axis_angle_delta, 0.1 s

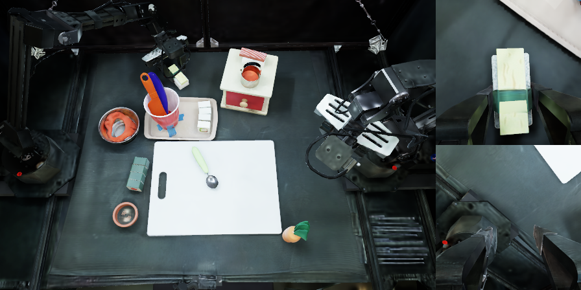R -50 -288 253, -1 1 -100, 68 74 0, 42. L 304 97 21, -44 -32 -84, -60 80 1, 36. Camera -309 -28 843, 40 -1 -91, -2 -100 0

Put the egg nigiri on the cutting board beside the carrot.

right position: -0.8 -0.7 -1.6; rotation: -0.46 -0.32 0.83 3.3; gripper: 4.2
left position: 0.4 -0.1 3.2; rotation: -0.74 -0.44 0.50 1.0; gripper: 0.0
